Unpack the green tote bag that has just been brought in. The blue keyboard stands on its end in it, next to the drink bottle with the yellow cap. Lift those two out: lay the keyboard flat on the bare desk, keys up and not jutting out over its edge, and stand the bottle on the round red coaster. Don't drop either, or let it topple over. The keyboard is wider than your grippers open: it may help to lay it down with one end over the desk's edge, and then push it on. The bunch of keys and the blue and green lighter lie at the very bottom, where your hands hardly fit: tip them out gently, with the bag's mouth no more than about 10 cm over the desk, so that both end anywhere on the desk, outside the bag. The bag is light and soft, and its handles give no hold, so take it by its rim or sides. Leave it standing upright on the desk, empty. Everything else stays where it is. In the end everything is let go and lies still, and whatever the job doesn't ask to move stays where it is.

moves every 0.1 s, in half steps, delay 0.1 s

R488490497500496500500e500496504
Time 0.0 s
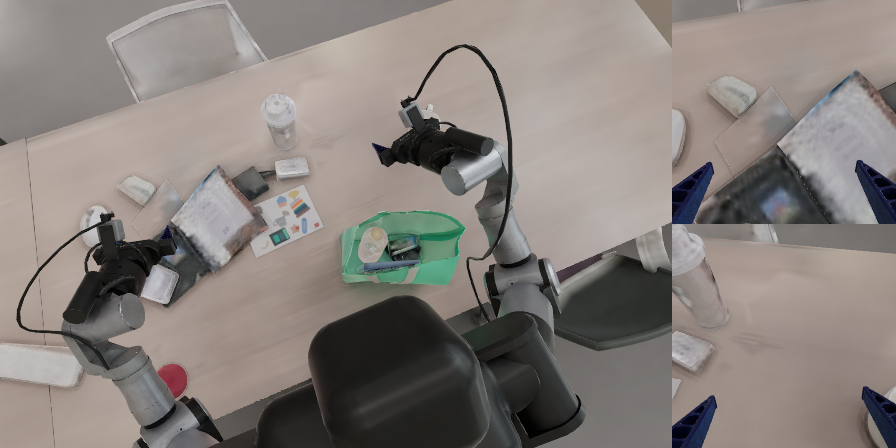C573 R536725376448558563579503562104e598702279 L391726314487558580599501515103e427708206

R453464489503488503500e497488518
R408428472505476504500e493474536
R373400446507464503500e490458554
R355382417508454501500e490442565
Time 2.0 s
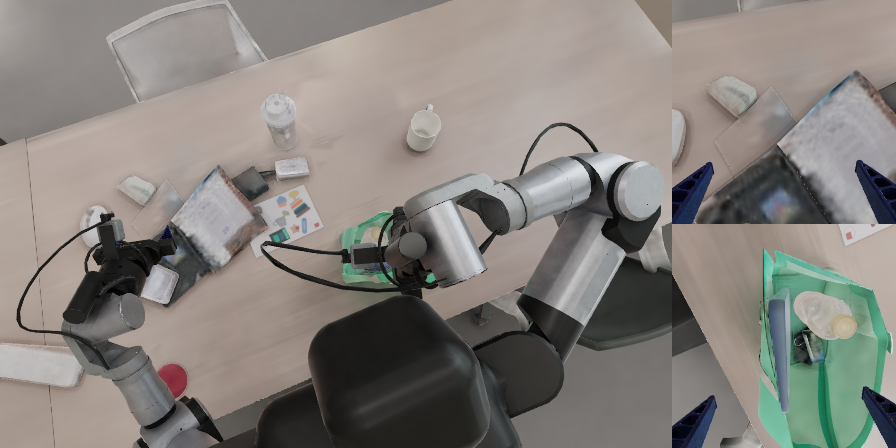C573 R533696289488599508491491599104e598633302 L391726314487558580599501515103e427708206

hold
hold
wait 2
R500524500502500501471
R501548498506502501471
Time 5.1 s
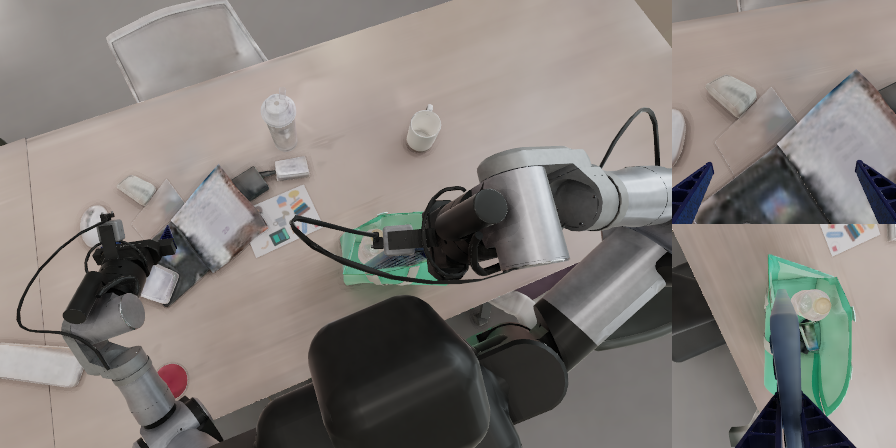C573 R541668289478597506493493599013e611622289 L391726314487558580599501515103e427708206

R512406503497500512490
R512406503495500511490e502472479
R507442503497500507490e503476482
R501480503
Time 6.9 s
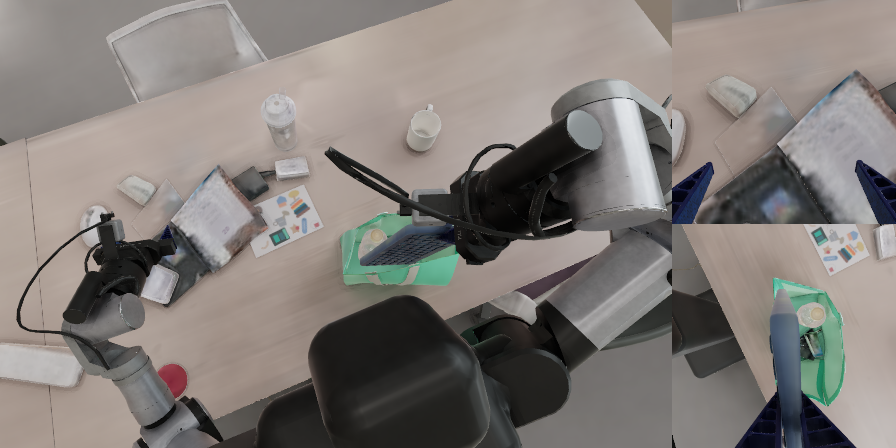C573 R542650290467594499499501600013e612619286 L391726314487558580599501515103e427708206

R475504518479520513490e502518510
R474502521478522515490e502520510
R474504526476524516490e505524509
R473504532473528517490e507526509
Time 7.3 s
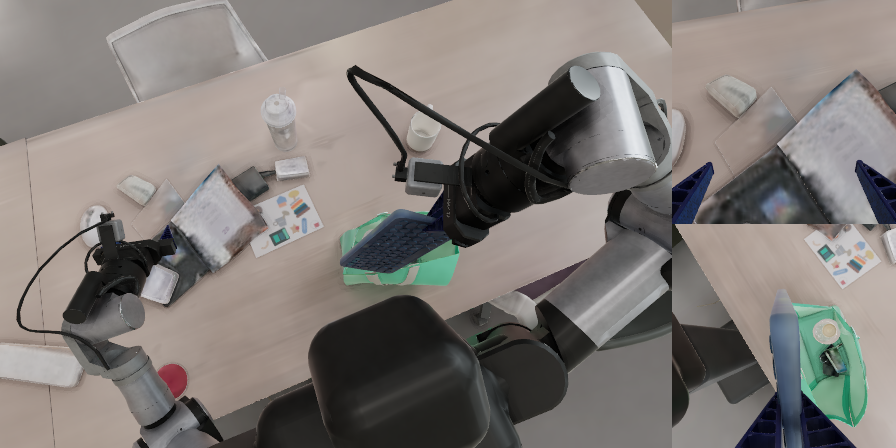C573 R537650294457590491513516598013e612623288 L391726314487558580599501515103e427708206

R475506539471534518490e508530508
R476506546468536519490e510532507
R479508554468538519490e511532505
R485510561466542518490e512534503
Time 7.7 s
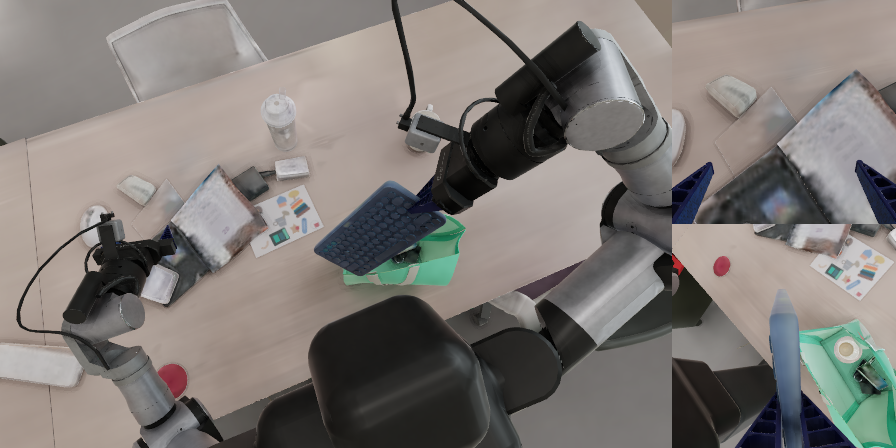C573 R532651302442580485533540586013e614629289 L391726314487558580599501515103e427708206

R493514569466544518490e515534500
R500518576464546517490e517534496
R508524584464550517490e518534494
R517528588465552516490e519534491
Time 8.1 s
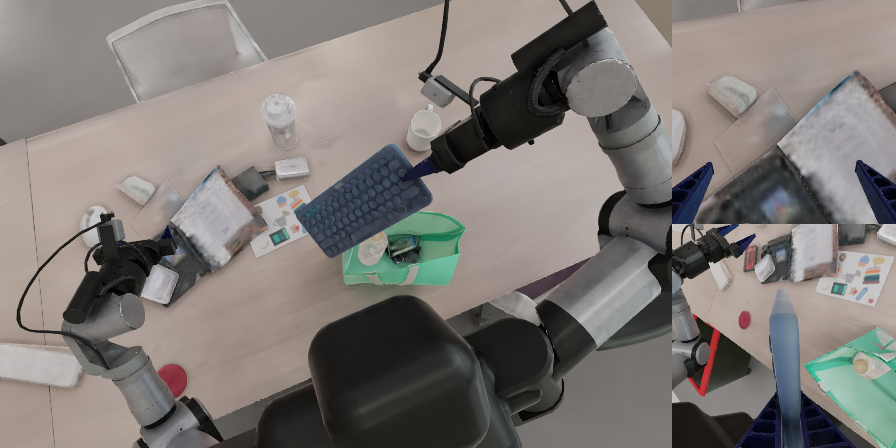C573 R531654317428568488551564558013e618636289 L391726314487558580599501515103e427708206

R531534591465552516490e521532487
R542540596466554514490e520530484
R555546595466556514490e521528481
R567552594469556513490e523526477
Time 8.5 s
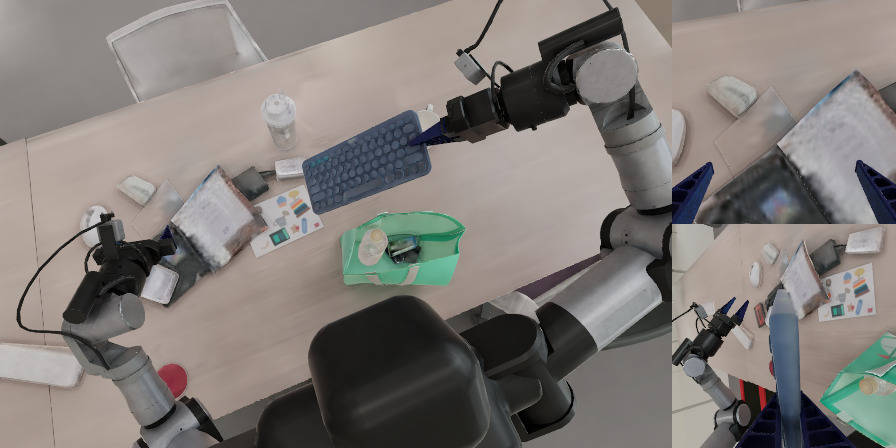C573 R538662337419559503559579517013e622642286 L391726314487558580599501515103e427708206

R580556588469556511490e521522476
R591558582471556507490e522518474
R600560575473556506490e520514474
R610562569476556505490e521512472
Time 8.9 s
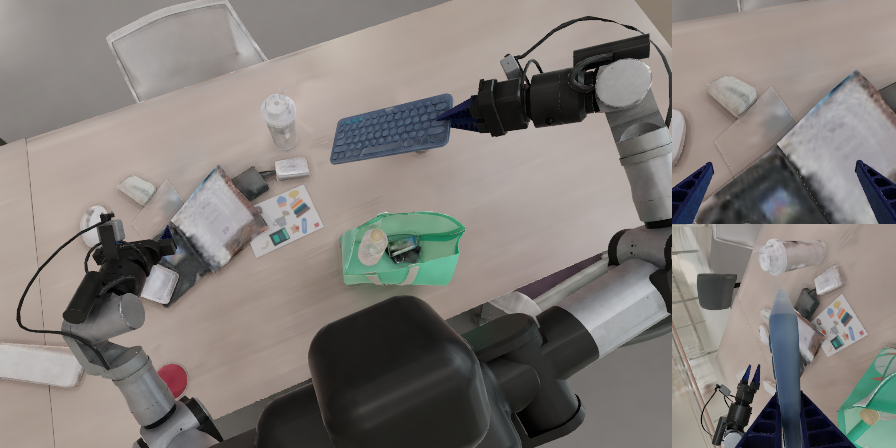C573 R555673355421557524552582476013e626646281 L391726314487558580599501515103e427708206

R618562559478554506490e519510471
R622558550481550503490e516506472
R622554539482548501490e515502474
R622548530485548500490e514500473
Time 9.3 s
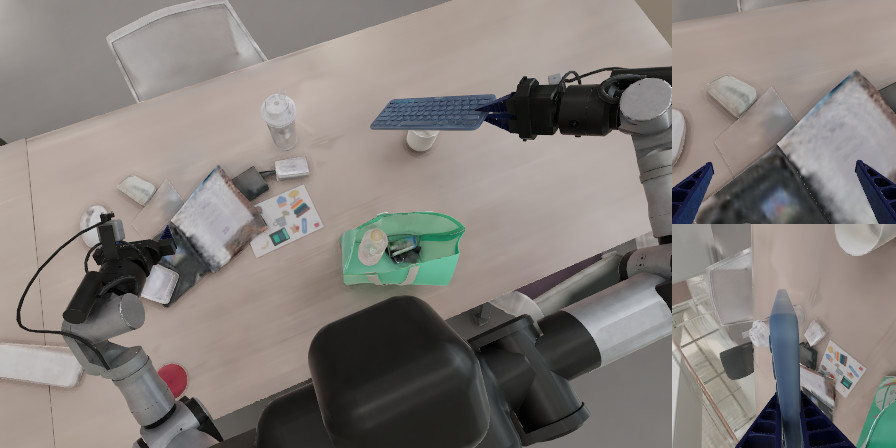C573 R580686367434560544534577446013e630648275 L391726314487558580599501515103e427708206

R621544521487544501490e514498473
R616538513489540500490e510498476
R607532509490536498490e509496478
R596524504493532497490e508494482
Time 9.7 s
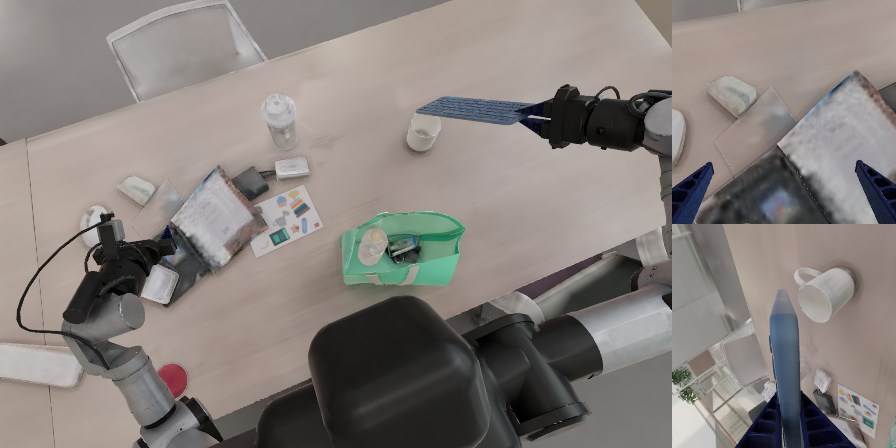C573 R605695371450566557515571431013e633648270 L391726314487558580599501515103e427708206

R585520499494528498490e507494483
R571514497496522498490e506496485
R556510496496518498490e505496489
R540506498498514499490e503496493
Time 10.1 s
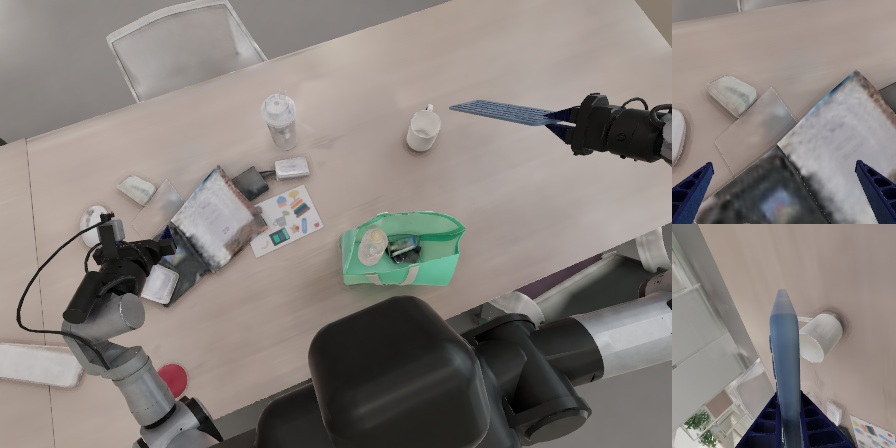C573 R622700371463569562503567426013e634647267 L391726314487558580599501515103e427708206

R522502499500508500490e502498496
R508500501e501500498
R499496502
R497498503
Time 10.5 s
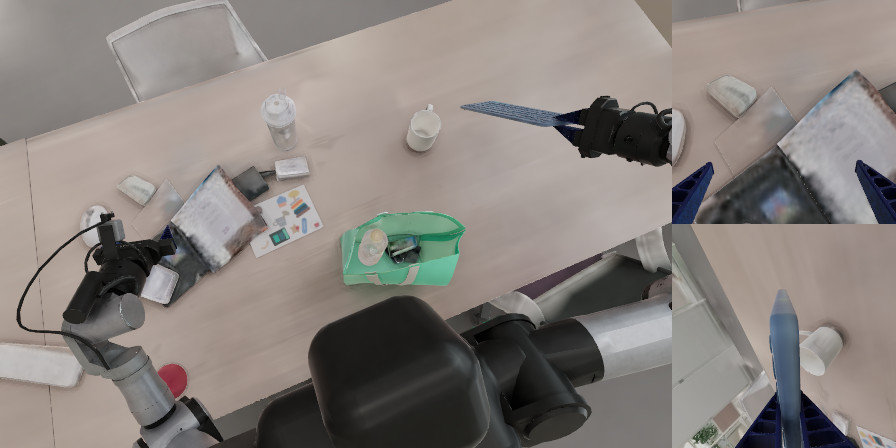C573 R627701371466570563499567426013e634646266 L391726314487558580599501515103e427708206

R497498503
R496498500
R495496502
R497498501
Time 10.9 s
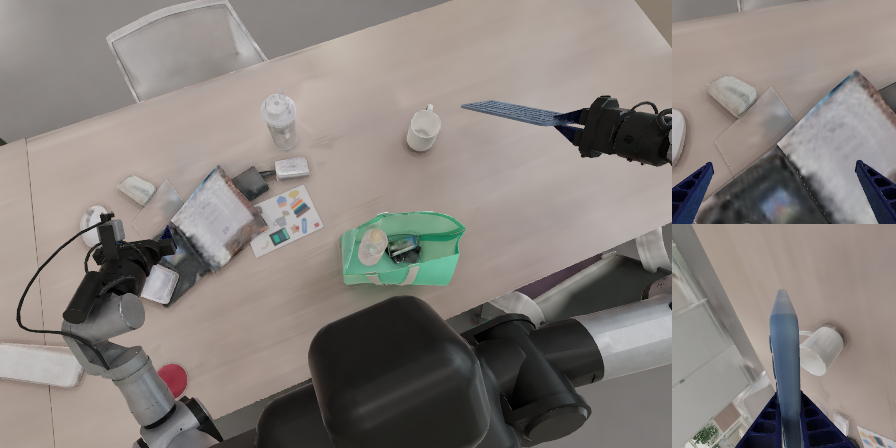C573 R627700371466570563499567426013e634646266 L391726314487558580599501515103e427708206

hold
hold
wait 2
R504528495505500493490 L526492496496502500495
R509556493511502485490 L550484491493506501495
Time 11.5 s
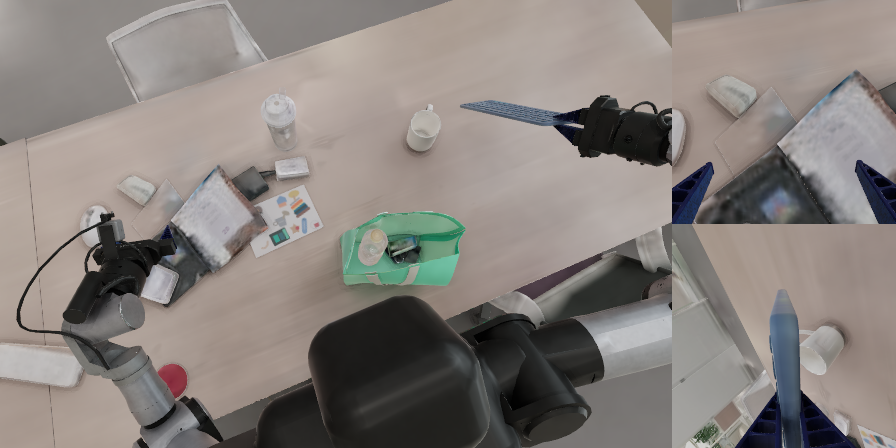C573 R627701371467569564499568427013e635647265 L391726314487559580599501515102e427708206

R511574485510502482490 L560478491493508501493
R505570487509502484490 L559480490493508501495
R507570488511502485490 L560478491493508501493
R509572484512502483490 L560478491493508501495
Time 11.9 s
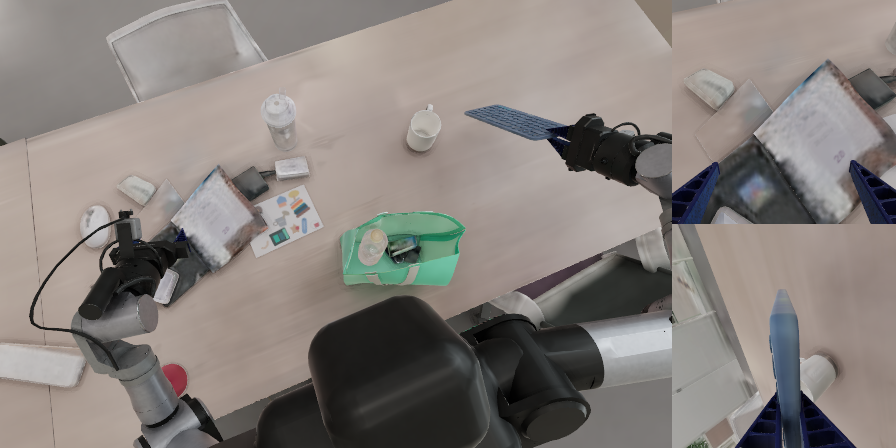C573 R629714370476567571506574433013e637652258 L403722311491564577599501510093e427708207

R509572484509504484490 L560476493493508501494
R506570485509502484490 L559478490493506501500
R505566489508500486490 L559476490494506504493
R503558493509502489490 L560478491492508503495
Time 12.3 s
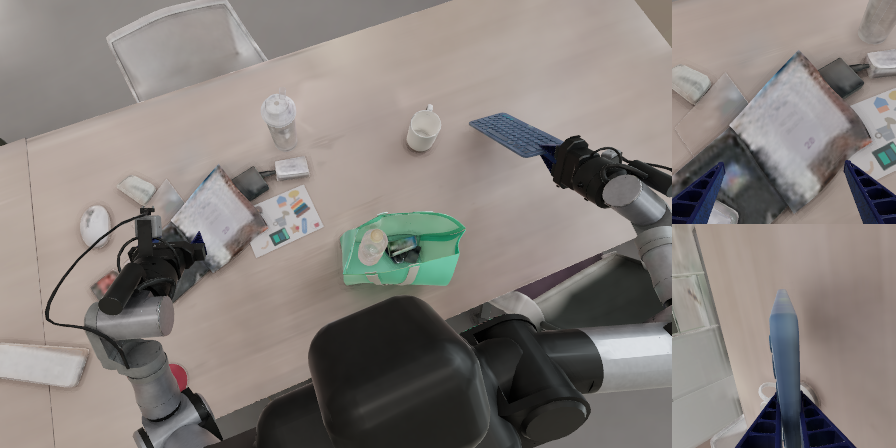C573 R632729367486563576514577438013e637658253 L416718309494568573600502506086e426707210

R499546497505502493490 L561478494493508501493e478478517
R497540497 L560478493493508501495e470472513
R500524500501498498514 L559480488492510503493
R503514497501500498509 L561478489493508501495
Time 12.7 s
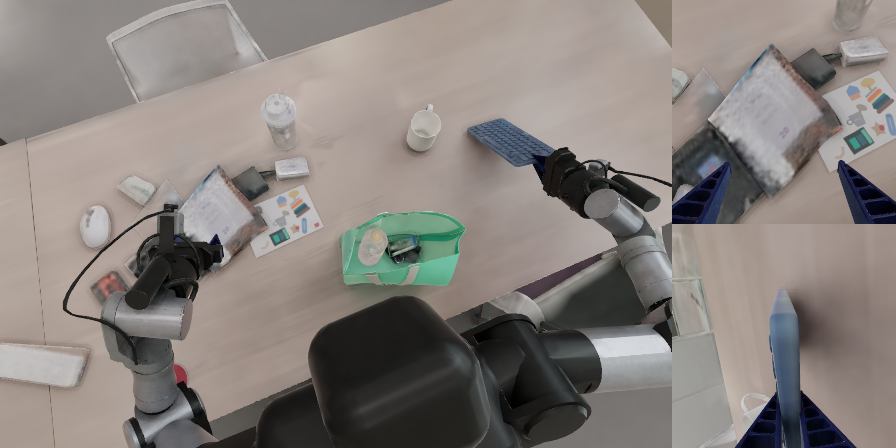C573 R632738366489562578516579440015e637665252 L428714307497572569600503501077e423703213

R504524484500500500508 L562478492493508501493e476468527
R507542473 L564478493493510501495e469458528
R510556467 L559478490493508501494
R508556471 L559478490493508501500
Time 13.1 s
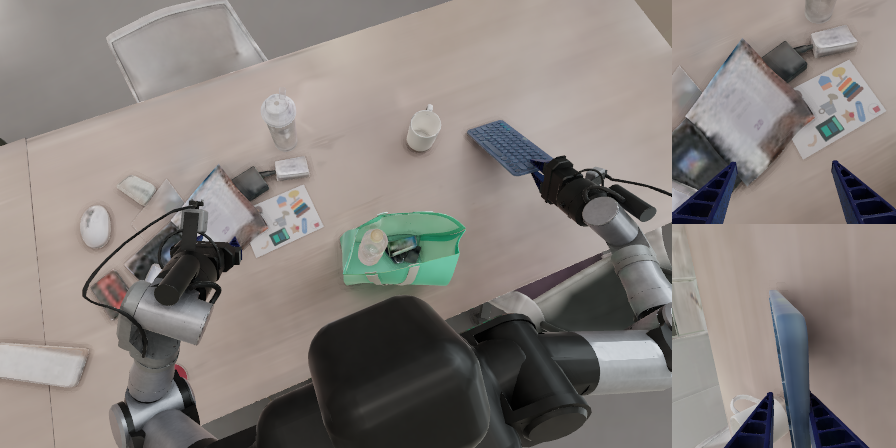C573 R633744363489561578516579441024e635671250 L440709305500576565600503495068e419697220

R507560473500500500507 L560478491493508501493e483456540
R507562475500500500507 L563478490493508501495e470438535
R507562479500500500508 L558480492494508504493
R505562483498500499505 L560482493493508501495
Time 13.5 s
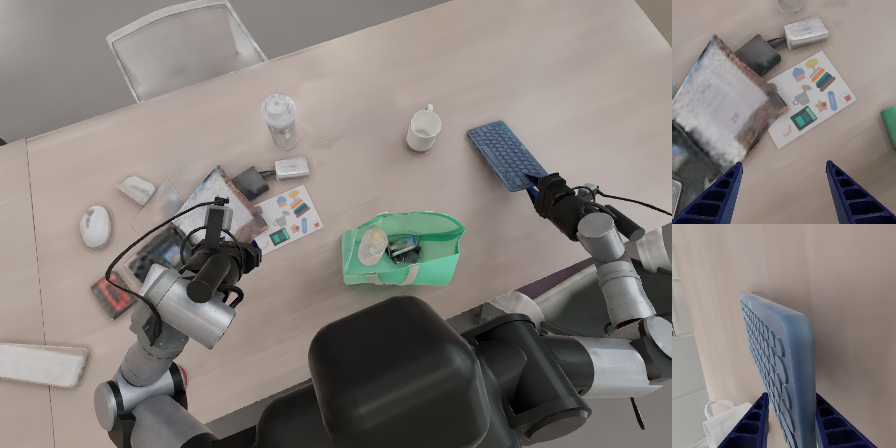C573 R635756358488561578517579441032e632682246 L453705302503580560600503491060e416688228

R504558486498502499506 L560484491493508501493e493440543
R502554490 L557486494494508504495e496440544
R499544491 L559488495494508504493
R500532496 L559488495493508501495
